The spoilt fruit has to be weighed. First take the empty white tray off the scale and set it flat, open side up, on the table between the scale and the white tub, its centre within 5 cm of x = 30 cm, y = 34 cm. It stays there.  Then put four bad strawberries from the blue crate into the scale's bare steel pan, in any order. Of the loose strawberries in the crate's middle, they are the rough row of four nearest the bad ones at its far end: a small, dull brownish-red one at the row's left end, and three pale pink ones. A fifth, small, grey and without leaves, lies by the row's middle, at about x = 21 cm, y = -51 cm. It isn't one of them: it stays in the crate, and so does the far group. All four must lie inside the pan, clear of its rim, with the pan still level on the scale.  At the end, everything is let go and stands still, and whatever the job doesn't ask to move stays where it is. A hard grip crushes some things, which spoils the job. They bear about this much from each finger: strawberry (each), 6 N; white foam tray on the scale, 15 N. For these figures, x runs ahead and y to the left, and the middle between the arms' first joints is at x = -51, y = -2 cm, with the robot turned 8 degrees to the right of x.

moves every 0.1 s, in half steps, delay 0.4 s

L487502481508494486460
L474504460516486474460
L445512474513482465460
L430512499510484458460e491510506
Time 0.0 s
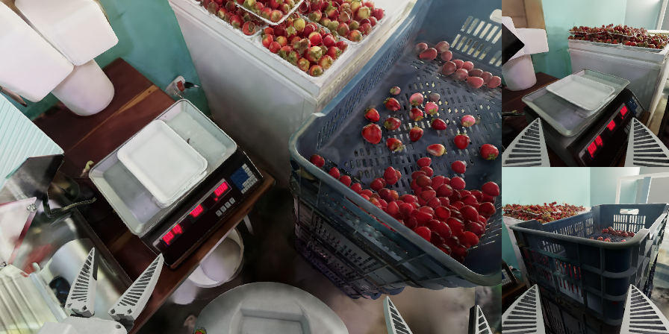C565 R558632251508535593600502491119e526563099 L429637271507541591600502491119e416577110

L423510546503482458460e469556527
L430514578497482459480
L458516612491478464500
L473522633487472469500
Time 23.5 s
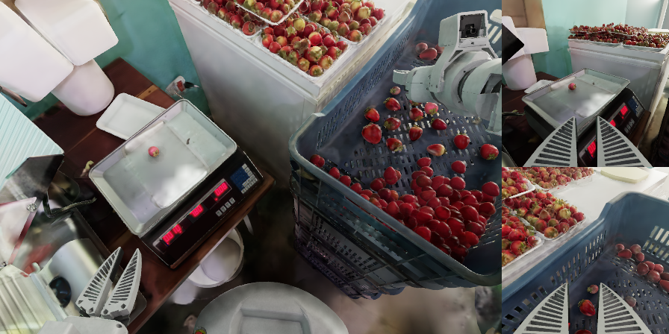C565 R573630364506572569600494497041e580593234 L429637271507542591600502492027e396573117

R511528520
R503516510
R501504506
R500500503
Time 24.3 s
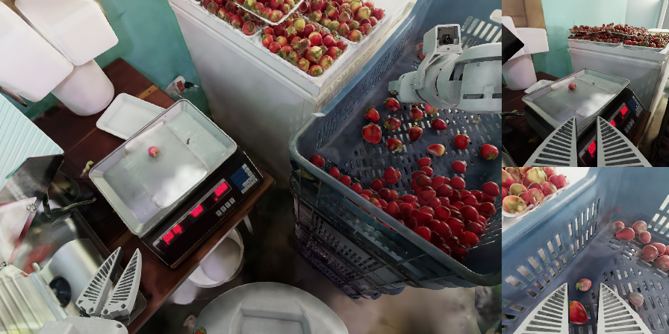C565 R578648371510579561600494492041e575587242 L429637271507542591600502492027e396573117

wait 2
R503516520499500502495
R506530536499500502495
R505526535
R500522524
R498520513
R499518509
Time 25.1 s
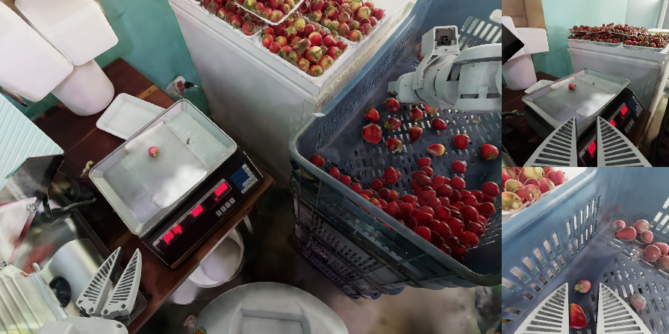C565 R579652373510579560600494492038e573586243 L429637271507542591600502492027e396573117

R499514504
R499510502
R498506499
R498504499
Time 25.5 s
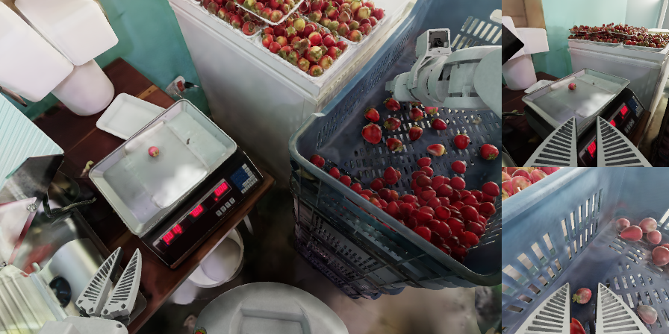C565 R579657377509579560600494492036e569584246 L429637271507542591600502492027e396573117

hold
hold
hold
R500502500500500500480
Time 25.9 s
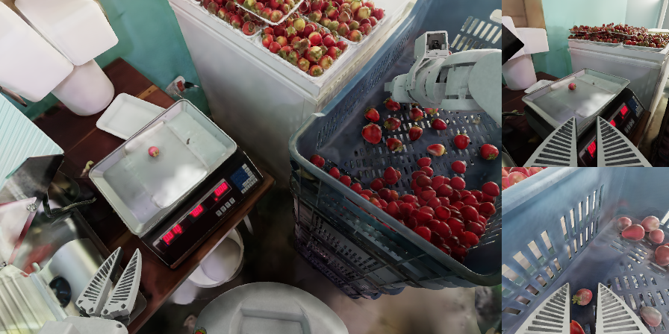C565 R579658378509579561600494492036e568584247 L429637271507542591600502492027e396573117

R500502500500500500480
R500502500500500500493
hold
hold
hold
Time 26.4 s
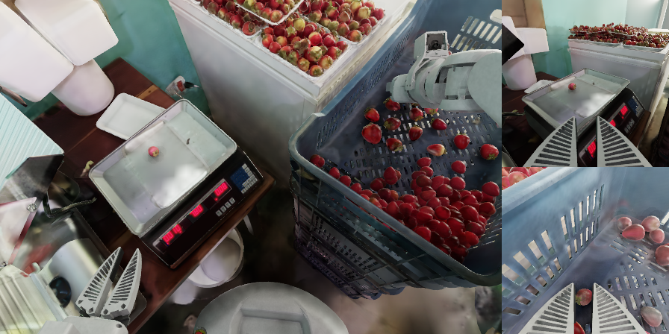C565 R579658378509579561600494492019e568584247 L429637271507542591600502492027e396573117

R500482500
R500462500
R501442498
R500432500
R500456500
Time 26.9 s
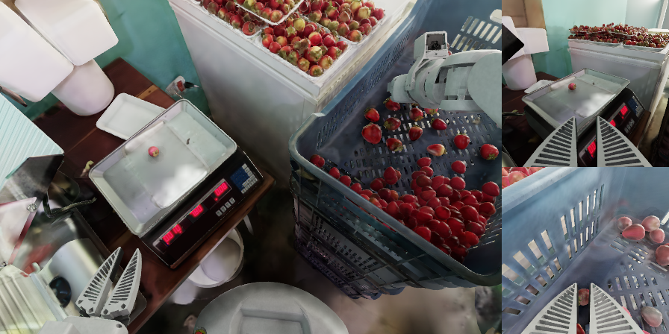C565 R579658378509579561600494492015e568584247 L429637271507542591600502492027e396573117

R500482500
R501494498
R501494498
R500494500
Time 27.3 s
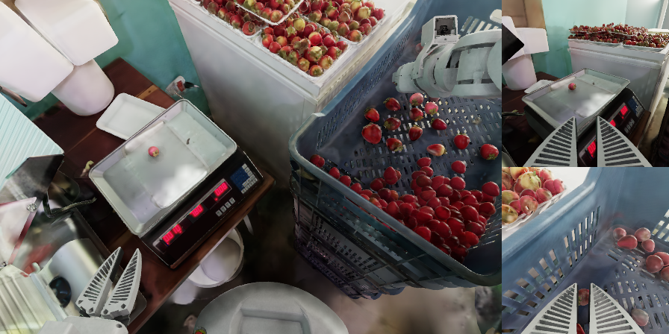C565 R579649378509579561600494492015e570581247 L429637271507542591600502492027e396573117

R500496500
hold
hold
hold
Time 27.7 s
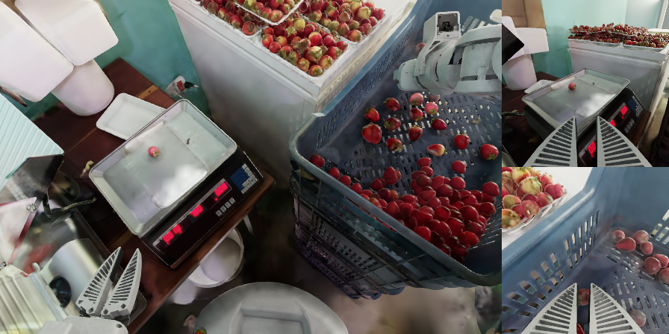C565 R579648378509579561600494492015e570580248 L429637271507542591600502492027e396573117

R496468492
R494436484
R487410466506492499500
R481394450510488497500
R464406436513484495500
R443416431517480497500
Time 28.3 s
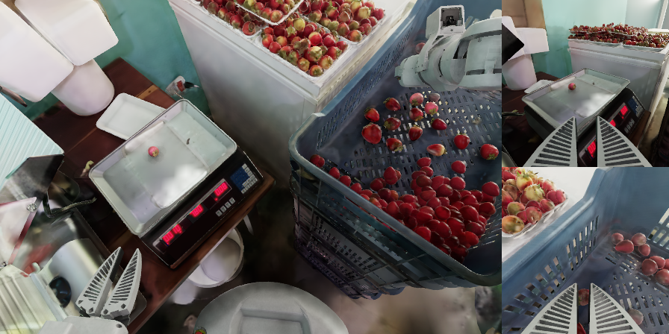C565 R578642377509579561600495492015e571580247 L429637271507542591600502492027e396573117

R418442433516478499500e560528442
R400458440516478499500e555518446
R396466456516480502500
R380482462512480504500
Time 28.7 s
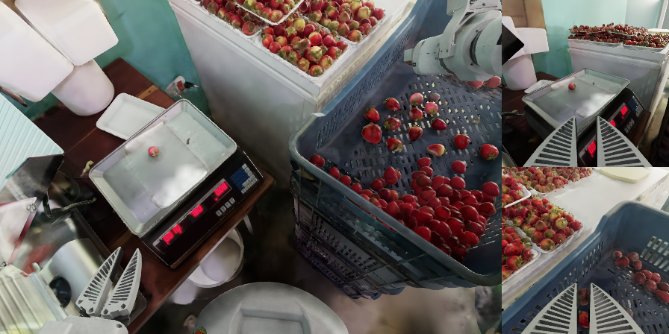C565 R571619368503573568600495500015e580583241 L429637271507542591600502492027e396573117

R368500468507480505500
R362508477504482505500e488510504
R359518482501484506500e482506512
R368508493504486505500
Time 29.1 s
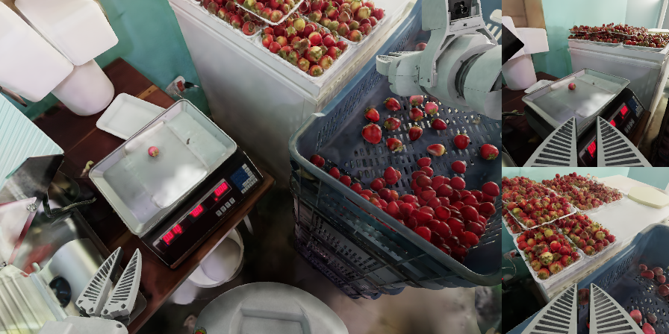C565 R550610356492565575599495516015e588588233 L429637271507542591600502492027e396573117

R364518495502486504500
R361526495499486504500
R362532498498488503500
R362536501496490502500
